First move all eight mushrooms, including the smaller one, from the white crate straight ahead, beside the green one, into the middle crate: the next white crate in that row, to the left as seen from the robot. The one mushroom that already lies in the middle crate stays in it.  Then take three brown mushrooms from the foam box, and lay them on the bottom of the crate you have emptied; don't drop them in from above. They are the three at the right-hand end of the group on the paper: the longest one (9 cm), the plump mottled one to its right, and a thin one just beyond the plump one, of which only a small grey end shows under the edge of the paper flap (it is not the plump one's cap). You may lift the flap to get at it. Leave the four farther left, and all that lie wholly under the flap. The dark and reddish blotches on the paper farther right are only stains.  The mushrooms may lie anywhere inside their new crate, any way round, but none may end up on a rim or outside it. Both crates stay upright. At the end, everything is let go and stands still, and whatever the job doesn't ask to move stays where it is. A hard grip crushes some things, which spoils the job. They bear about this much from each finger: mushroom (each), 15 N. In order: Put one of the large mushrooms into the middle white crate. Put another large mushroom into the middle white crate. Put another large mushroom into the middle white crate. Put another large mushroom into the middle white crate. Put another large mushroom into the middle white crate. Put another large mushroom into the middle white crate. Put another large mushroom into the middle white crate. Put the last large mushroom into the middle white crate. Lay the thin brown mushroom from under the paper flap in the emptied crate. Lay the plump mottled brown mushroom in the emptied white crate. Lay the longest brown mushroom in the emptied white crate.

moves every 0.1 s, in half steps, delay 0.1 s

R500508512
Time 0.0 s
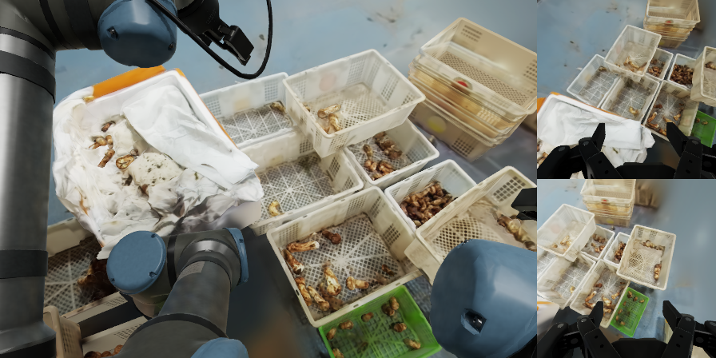C559 R597603295529589537579500438087 L480600385529588538580500439088

R497532544499502506500
R493570591496506512500
R482612634494510520500
R468650661492512521500
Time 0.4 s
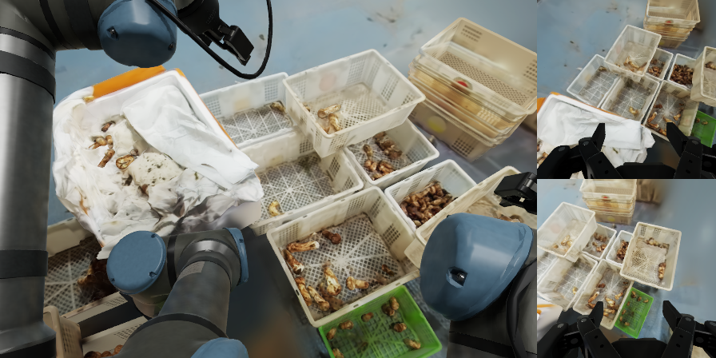C559 R596611305525590535577503436087 L480600385529588538580500439088

R447688672490516525500
R425720664485518526500
R404744645483520525500
R389758614479520523500
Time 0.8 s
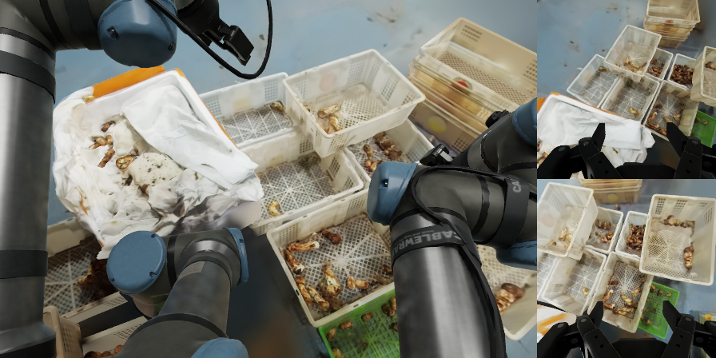C559 R586646336514596526569510428087 L480600385529588538580500439088

R379762578478522521500
R377754541478522518500
R383734509478522514500
R398704483480520510500
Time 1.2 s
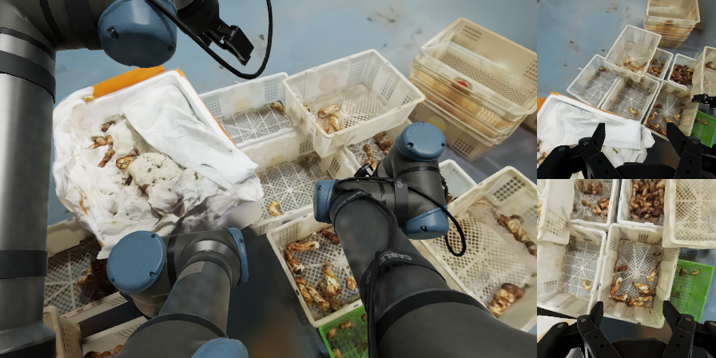C559 R564693349504599512557507418087 L480600385529588538580500439088

R417666469483516506500
R439622467486512504500
R464574476490506504500
R484532489
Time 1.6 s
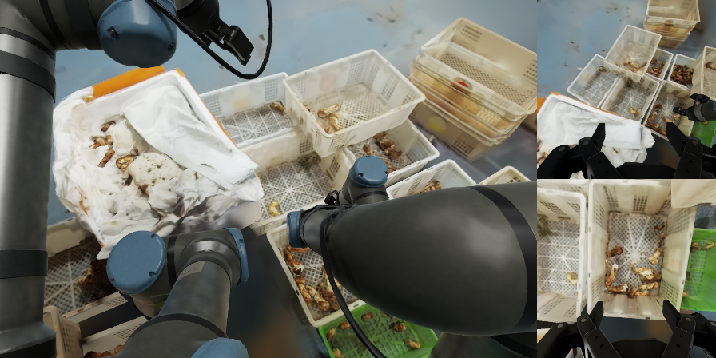C559 R549723344500600500548500412087 L480600385529588538580500439088

R495508496
hold
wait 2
R498506504502502499500
R495518515502504499500
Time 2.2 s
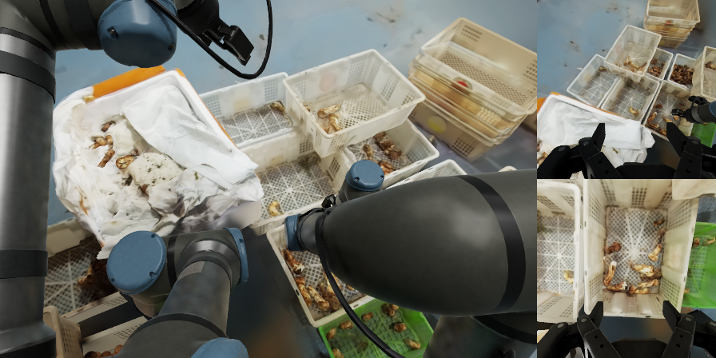C559 R549724344500600500548500412087 L480600385529588538580500439088

R489538528504506500500
R484558543508508502500
R477578550513512502500
R474594554514516500500
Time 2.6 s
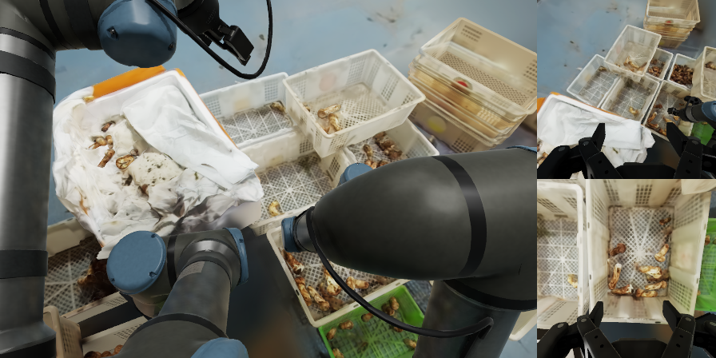C559 R547732349500600504544504410087 L480600385529588538580500439088

R471606551515516502500
R470616547517518504500
R468624539515518505500
R468628527516520507500
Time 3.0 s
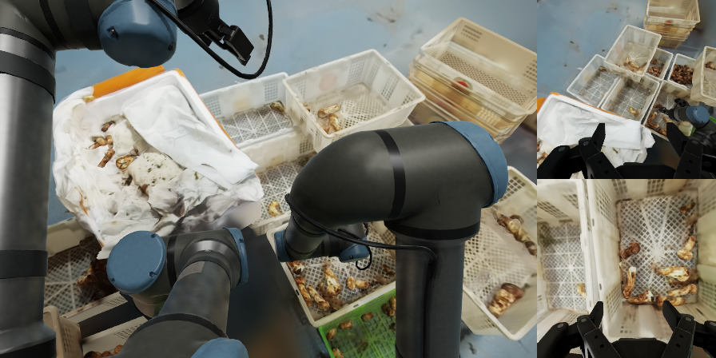C559 R541751358499599514534514407087 L480600385529588538580500439088

R469626515516518507500
R473620502516518507500
R478610490516516507500
R482600483514516508500
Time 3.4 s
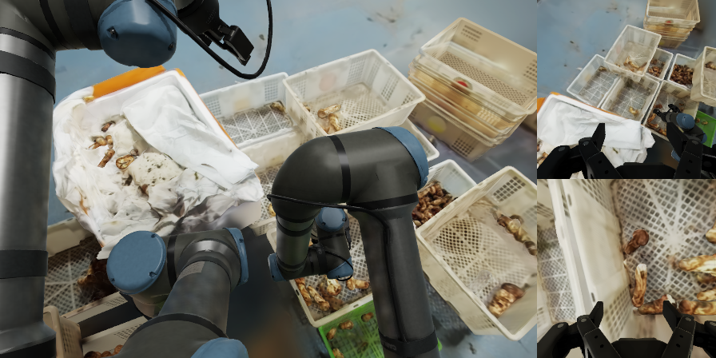C559 R536774361497597525522525406087 L480600385529588538580500439088

R485586476511514507500
R489570479509512506500
R493550481508508505500
R496532486505504504500
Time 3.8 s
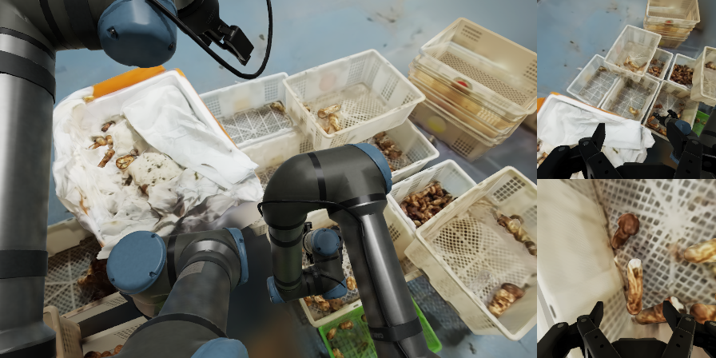C559 R533790357495594533512533406087 L480600385529588538580500439088

R499514494
hold
hold
hold
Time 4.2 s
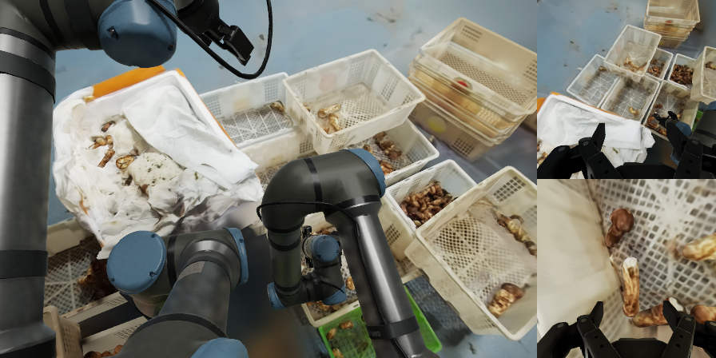C559 R533792356494594534511534407087 L480600385529588538580500439088

hold
R500512504500500500460
R500522507500498500460
R499532510500498500460
R500526507500496500477
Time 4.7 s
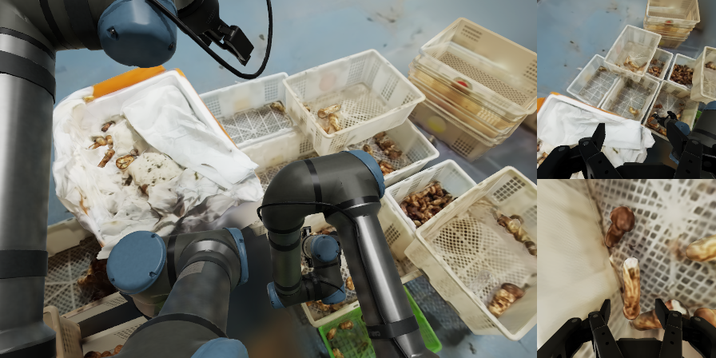C559 R533794357494594534512534407061 L480600385529588538580500439088

R500528507500498500493
R500528507
R499532510500498500500
R500526507
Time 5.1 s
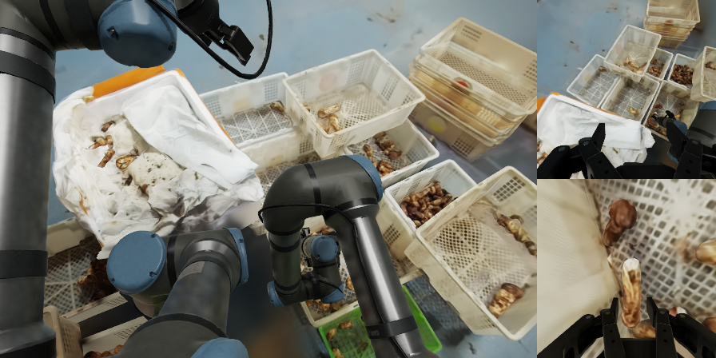C559 R533800359494594534513534407046 L480600385529588538580500439088

R500526507
R498528508
R497532511
R498526508
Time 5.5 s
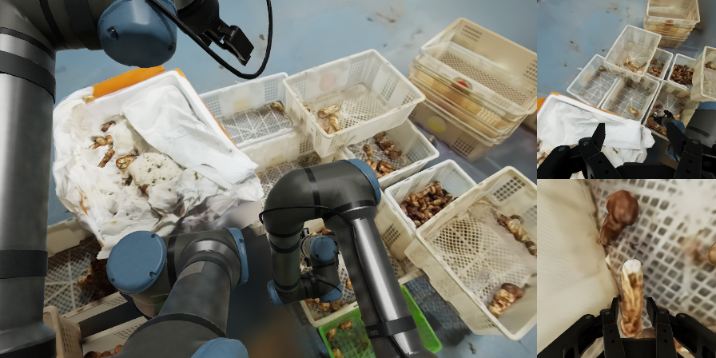C559 R532805361493594534514534407046 L480600385529588538580500439088

R500514504499498498500
R501504502
R500500500500498500485
R499498503500500500485
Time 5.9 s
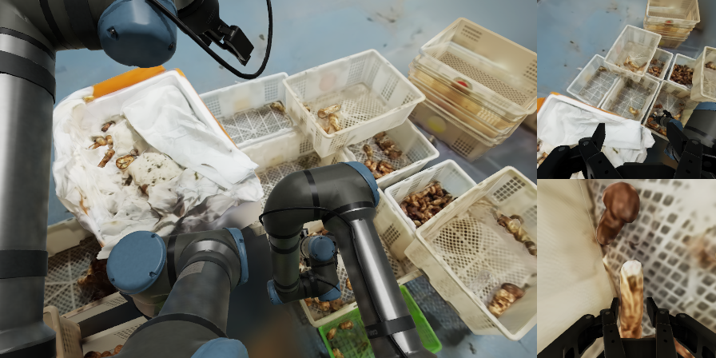C559 R532807361494594533515534407046 L480600385529588538580500439088

R499498503500500500485
hold
R505458492
R508416483
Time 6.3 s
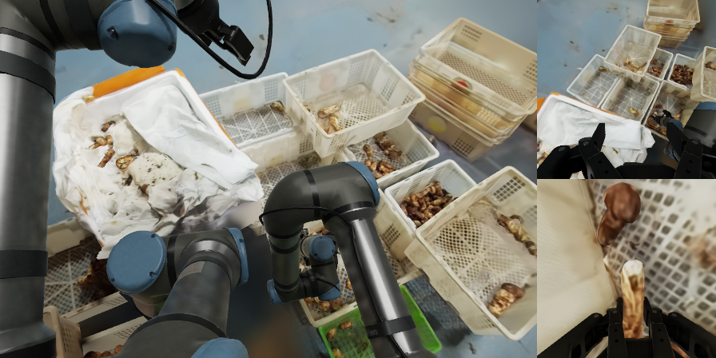C559 R532806361494594533515534407031 L480600385529588538580500439088

R515384490500496500500
R517384504498494501500
R523386521497492502500
R523390530497490502500
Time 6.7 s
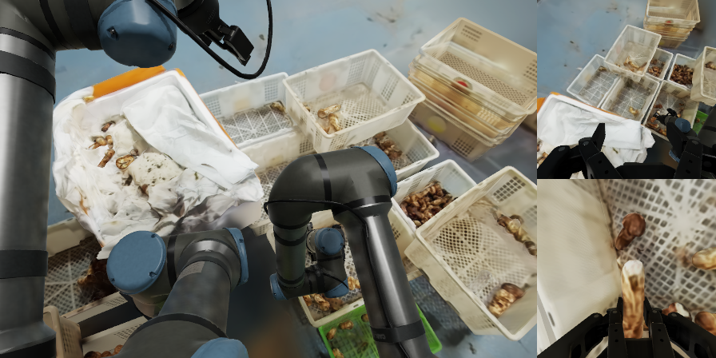C559 R535784360492595532517533407031 L480600385529588538580500439088

R527394544496490500500
R526398550496488500500
R529402558494488501500
R528406565495488503500
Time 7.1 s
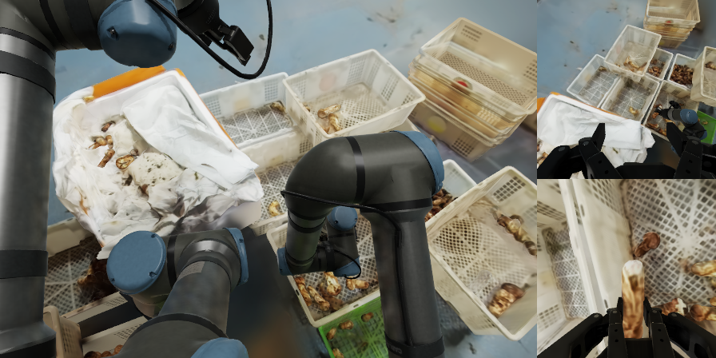C559 R540766369489595528524530408031 L480600385529588538580500439088

R530408571495488503500
R531412573495488503500
R530416575495486503500
R530418578495486503500
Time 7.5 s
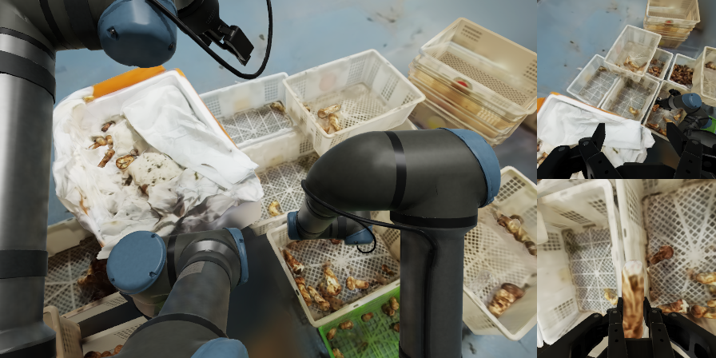C559 R546750382485596523531527409031 L480600385529588538580500439088

R531420580495486503500
R532420581495486503500
R521450553497492502500
R508478524
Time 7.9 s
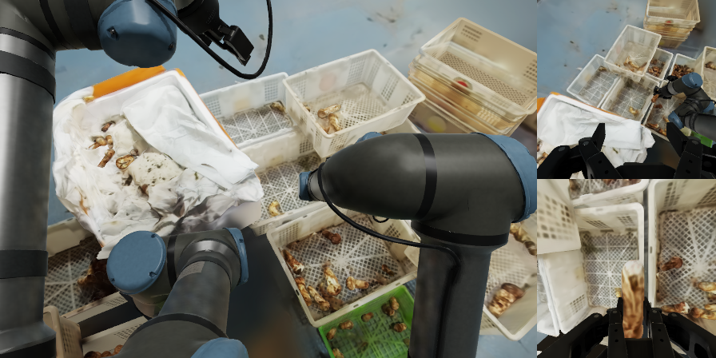C559 R551736396482596519538525411031 L480600385529588538580500439088

hold
hold
R498508508
R496532531502498499500
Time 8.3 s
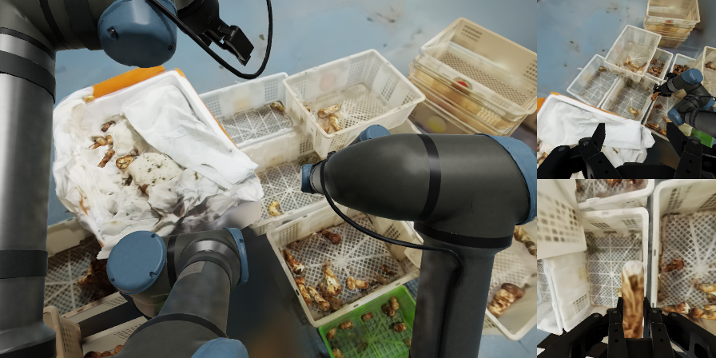C559 R551736397482596519538525411031 L480600385529588538580500439088

R491568562504494500500
R487606588504492500500
R482636600506490501500
R478660601506490501500
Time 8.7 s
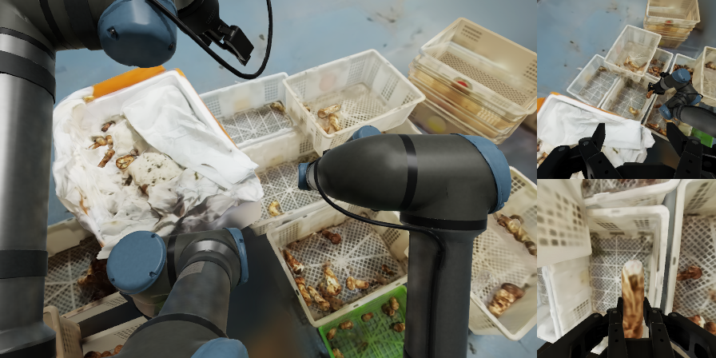C559 R550749409481596521541527413031 L480600385529588538580500439088

R475676589507488500500
R474680572507488500500
R477674554506488501500
R480654536506490501500
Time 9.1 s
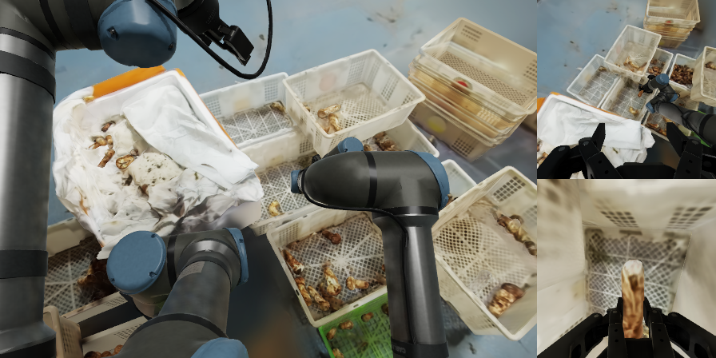C559 R545781425479595524547531417031 L480600385529588538580500439088

R484622519503492501500
R488578507
R494534501
R499510498
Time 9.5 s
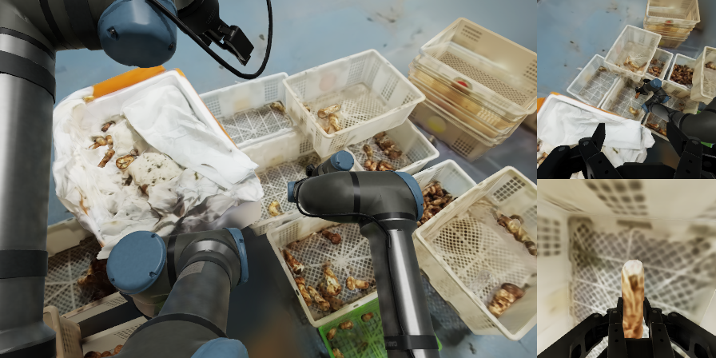C559 R543800429478594525550533420031 L480600385529588538580500439088

hold
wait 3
R497514502
R494524506
R493532507
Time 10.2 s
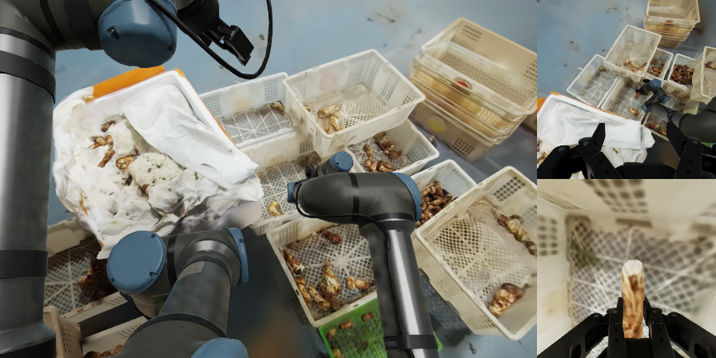C559 R543803429478594525550533420031 L480600385529588538580500439088

R493524504
R497512502
hold
R498500501502500499511
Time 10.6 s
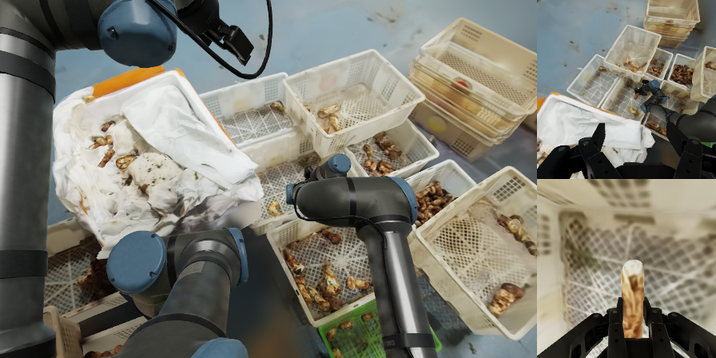C559 R542806430478594525550533420031 L480600385529588538580500439088

R498500501502500499511
R497500499500500500510
hold
R509458488500498500500
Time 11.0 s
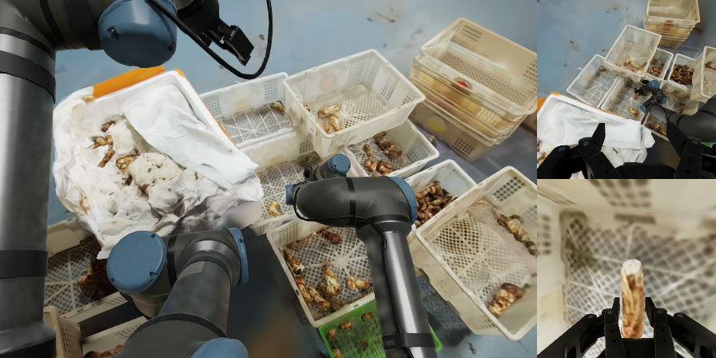C559 R542806430478594525550533420042 L480600385529588538580500439088

R520416478
R525380472503496498500
R522380475505496497500
R518380472507494496514
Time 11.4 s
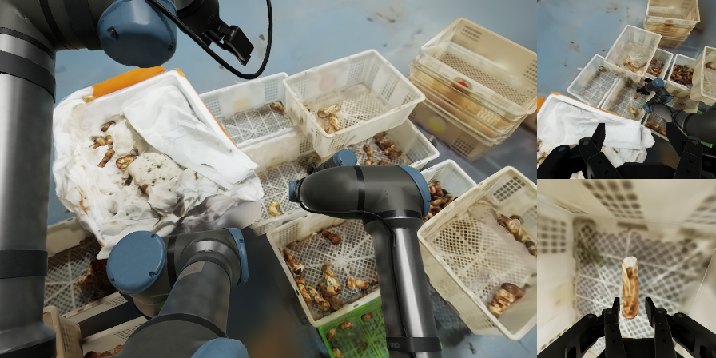C559 R545789425478594525552533421042 L480600385529588538580500439088

R518382472507492496514
R517382471507490496513
R515382472507488493500
R512380469509486492500
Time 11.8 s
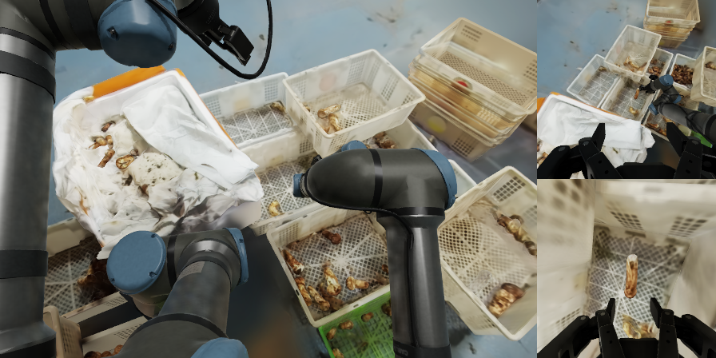C559 R547770420479594527557534425055 L480600385529588538580500439088

R510380470508484490500
R506380468510482489500
R504382469511482488500
R499382468513480487500
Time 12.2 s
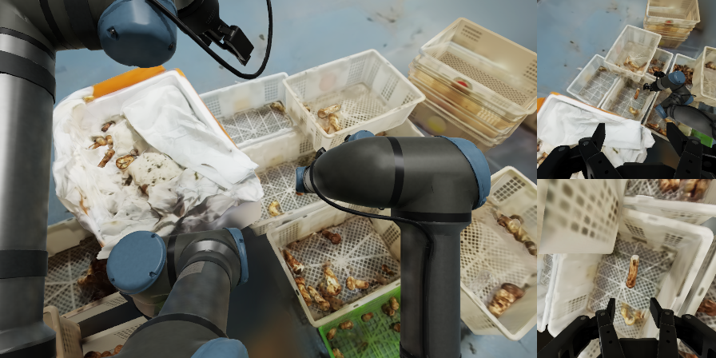C559 R549749414482594531566534433055 L480600385529588538580500439088

R500382469513478487500
R496382467512476485500
R496382467514474484500
R496426479508484490500
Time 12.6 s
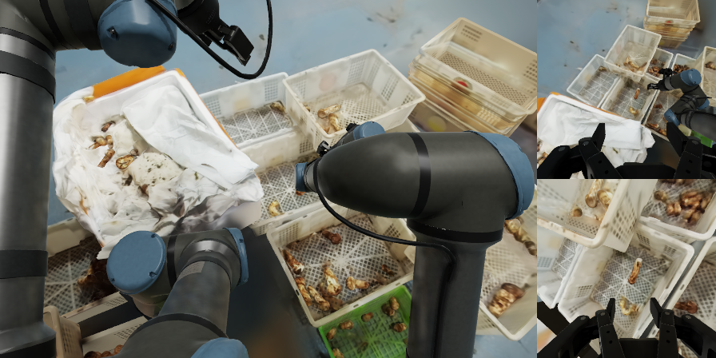C559 R549728408485592536578533446055 L480600385529588538580500439088

R499468491504494495500
hold
hold
hold
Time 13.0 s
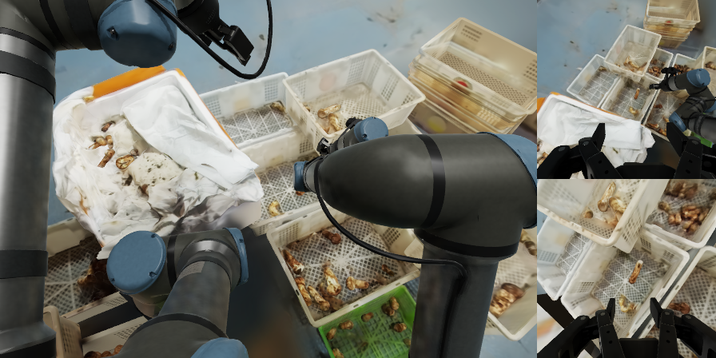C559 R549721406487592538581532451055 L480600385529588538580500439088

hold
R496530486498494497500
R486614443489480483500
R478720374479462466500
R485674396483470473500
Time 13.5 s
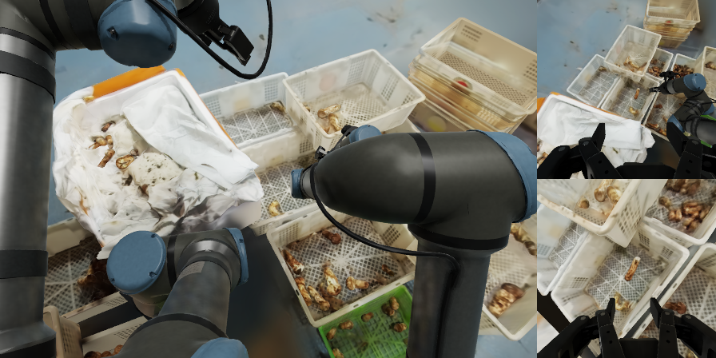C559 R547733400490594533587525456055 L480600385529588538580500439088

R492694352479458466500
R507712295472444459500
R506684317474452462500
R526646312473452465500
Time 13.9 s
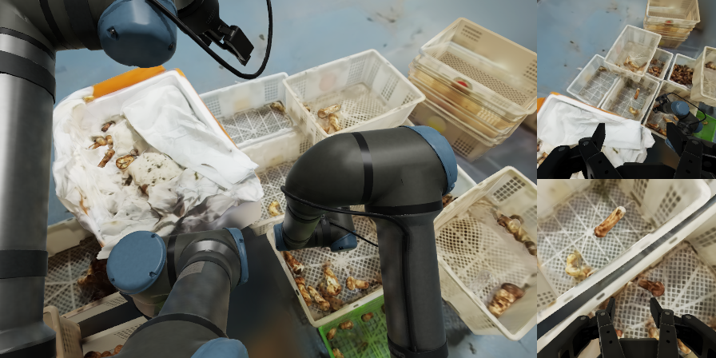C559 R547776363508598515599494487055 L480600385529588538580500439088

R541620300472446463500
R536602322474454469500
R534556373481464477500
R525530416488476484500
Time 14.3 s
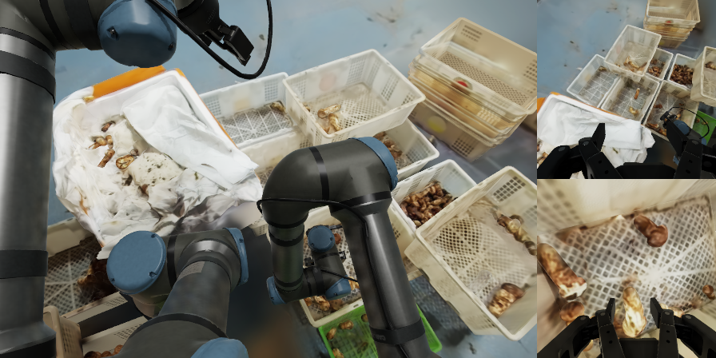C559 R552791338522597507596477513055 L480600385529588538580500439088

R523524427490480487500
R507506484
hold
hold
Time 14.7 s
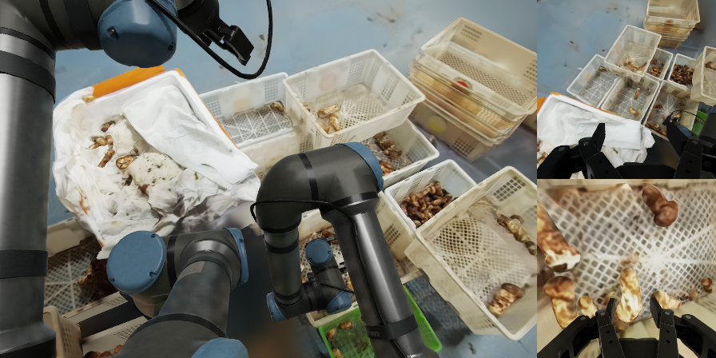C559 R555795328527596504593472523055 L480600385529588538580500439088

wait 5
R504512500
R507522500
R507532500
R506530501500502500500
R506520501
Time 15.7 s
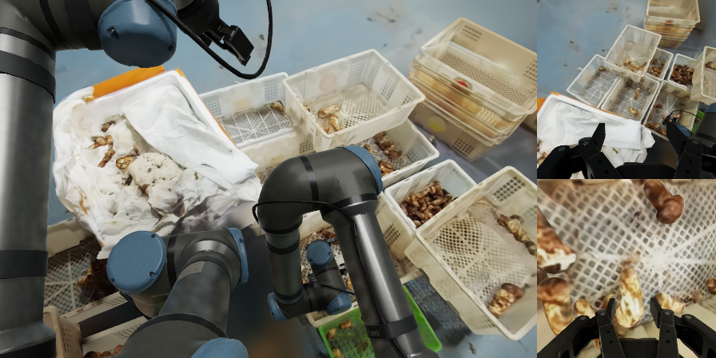C559 R556799328527596504593472523055 L480600385529588538580500439088

R506518501
R507524500
R508532502
R508532502
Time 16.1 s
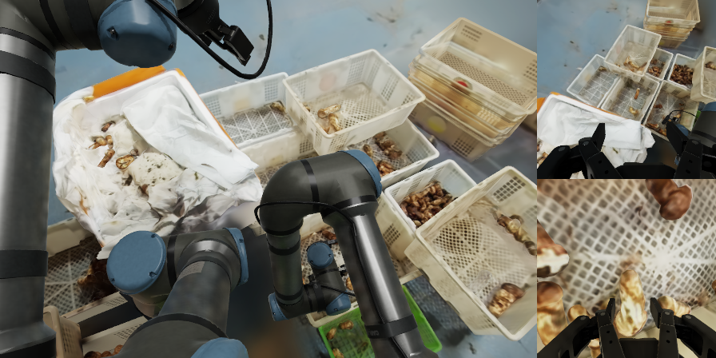C559 R557804328528596504593472523055 L480600385529588538580500439088

R506518501
R503508501
hold
R501498502500500500481
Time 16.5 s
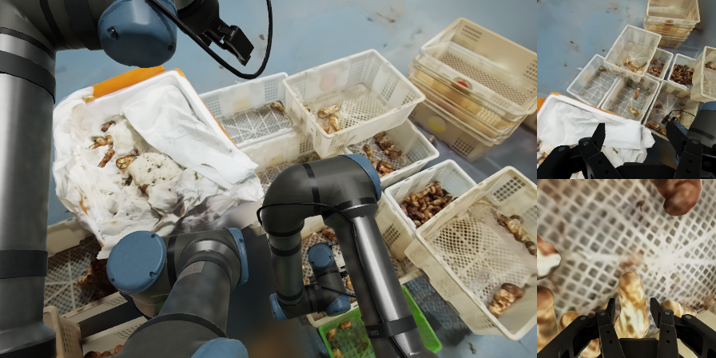C559 R558807328527596504593472523055 L480600385529588538580500439088

R500498500500500500481
R500498500500500500482
hold
R486458516500500504500
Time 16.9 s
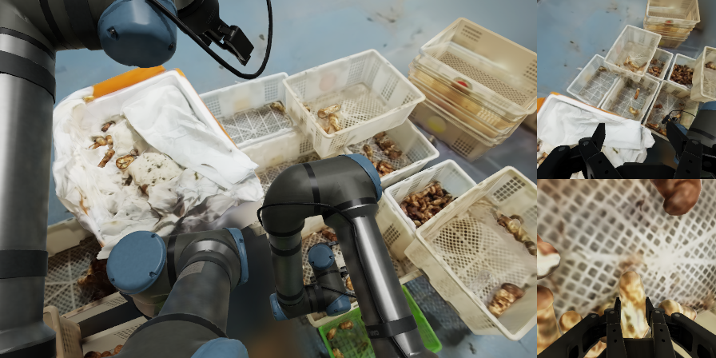C559 R558807328527596504593472523037 L480600385529588538580500439088

R473416529501500509500
R463392551501500516500
R465400562500500519500
R467408575500502523500
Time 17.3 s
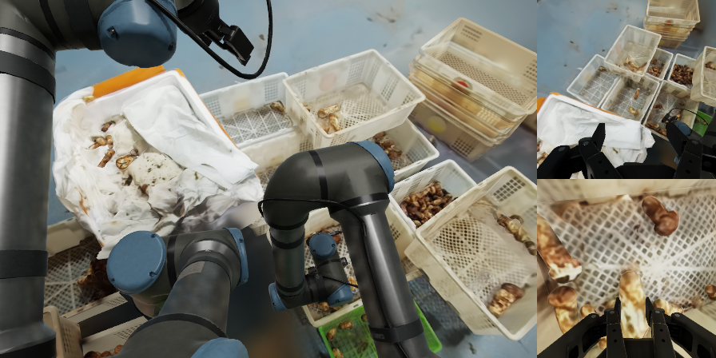C559 R554793334521598504595479523037 L480600385529588538580500439088

R468410577500502523500
R468414586501502525500
R468416588500500526500
R470418592501502528500
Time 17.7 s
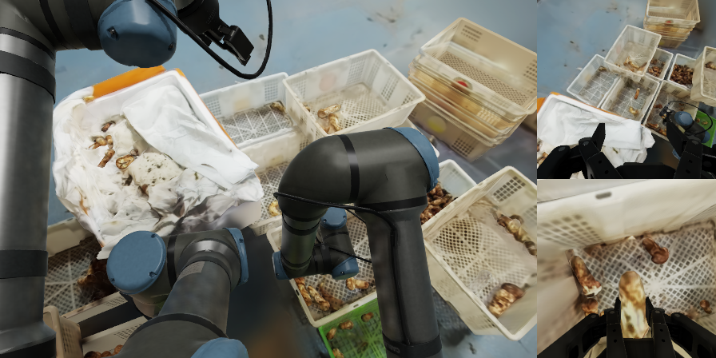C559 R547775351504600504598496521037 L480600385529588538580500439088

R470418592501502528500
R471422593501502528500
R469422594501502528500
R469424594499502529500
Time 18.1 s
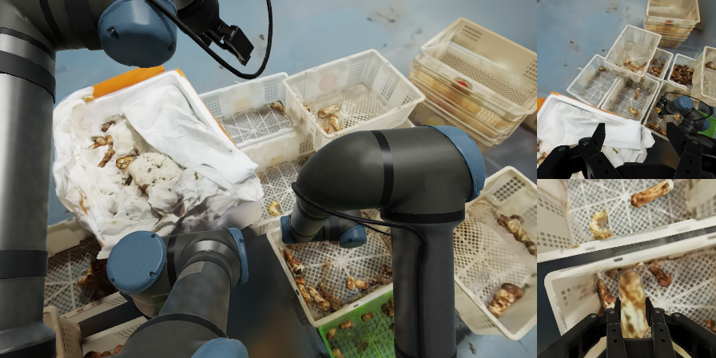C559 R541760368486599504597513520037 L480600385529588538580500439088

R469424594499502529500
R471426598499502529500
R471426598501502528500
R471426601501502528500
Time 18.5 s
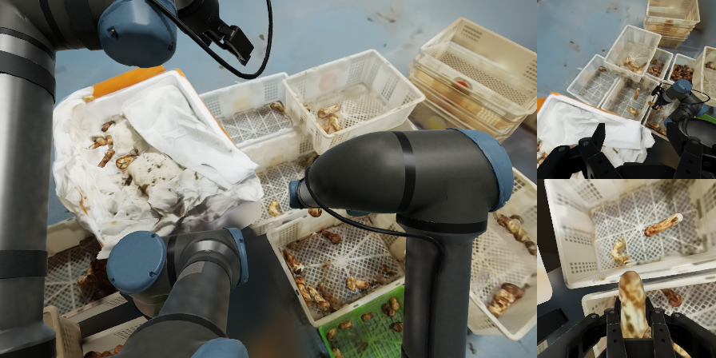C559 R535747385468595504593531519037 L480600385529588538580500439088

R471428598499502529500
R482456563500500519500
R493484523498500508500
R501502497
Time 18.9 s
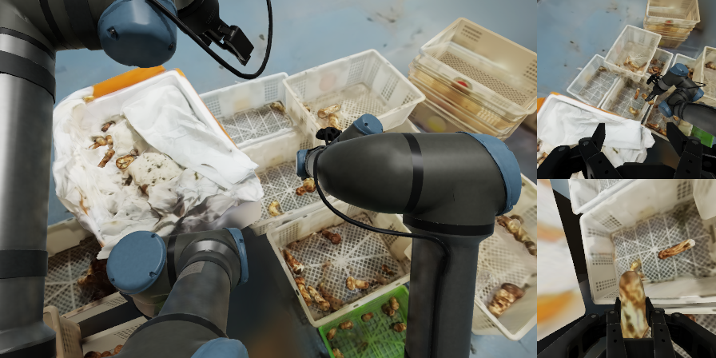C559 R532737398456590504589542518037 L480600385529588538580500439088

hold
hold
hold
R497518507
R485560526498502501500
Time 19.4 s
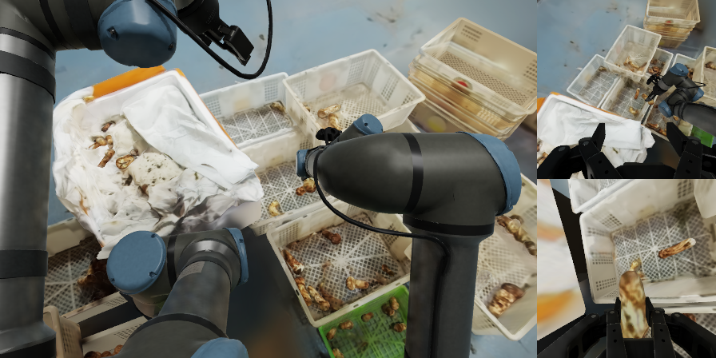C559 R532738398456590503589543518037 L480600385529588538580500439088

R472618546497506502500
R457672555494508501500
R450708548492510503500
R445724532492510503500
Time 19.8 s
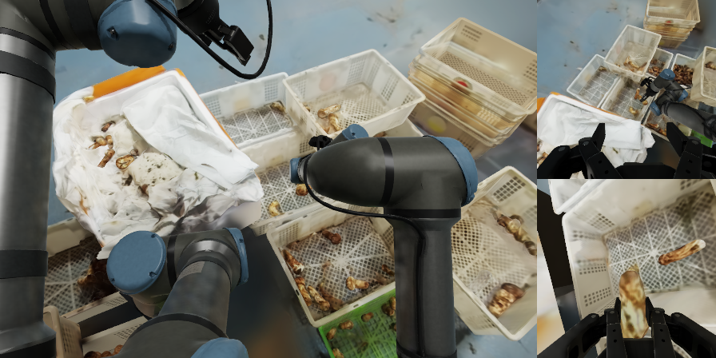C559 R526760406456590503589544514037 L480600385529588538580500439088

R449714513492510503500
R457678496494508501500
R473618491494506501500
R489552493
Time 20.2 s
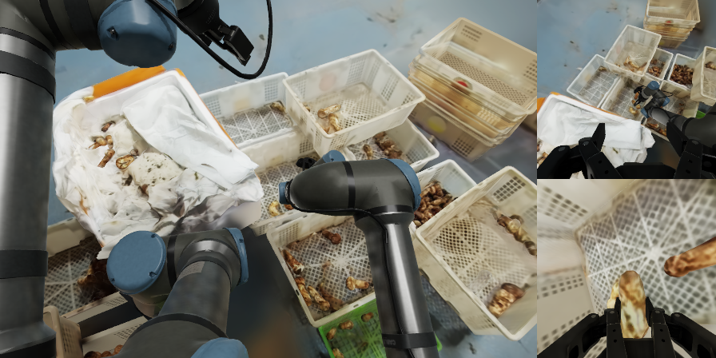C559 R517799408455589501589545506037 L480600385529588538580500439088

R497512499
hold
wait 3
R493510500
R487522498
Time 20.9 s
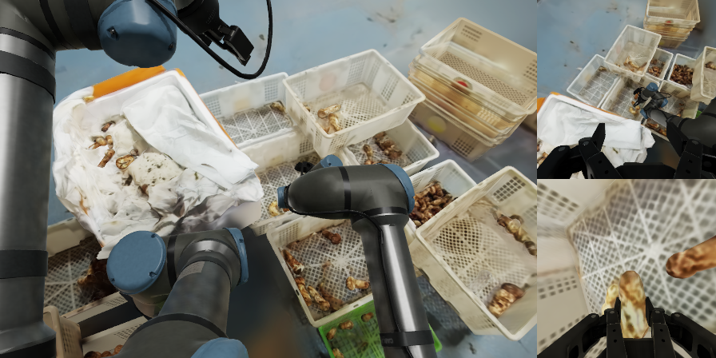C559 R517801408454589501589546505037 L480600385529588538580500439088

R484530501
R488522500
R494510501
R497502499502498499500
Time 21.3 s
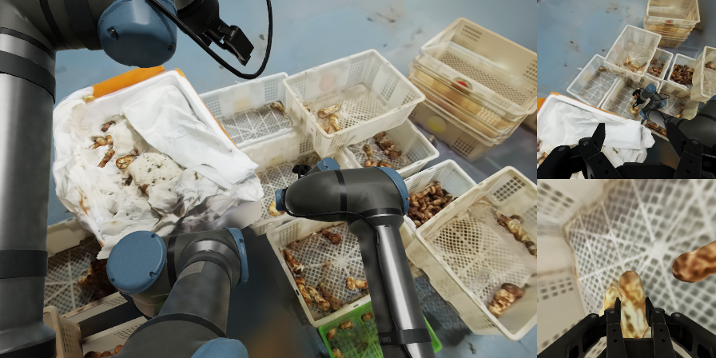C559 R515805408454589501589546505037 L480600385529588538580500439088

R500500500502498499506
R500500500500500500506
R500500500500500500505
hold
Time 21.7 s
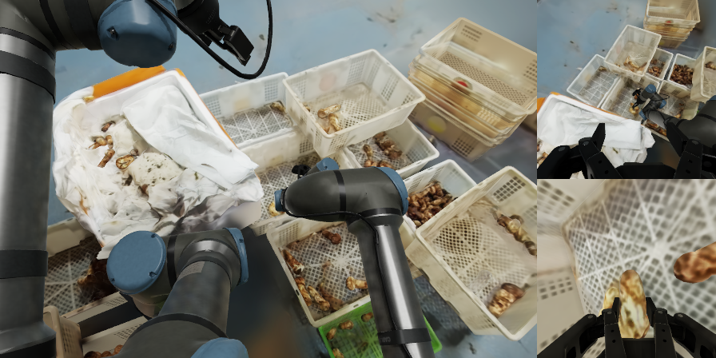C559 R515805408455589501589545506042 L480600385529588538580500439088

R522458498
R542414495
R555378490
R553378486503498501500
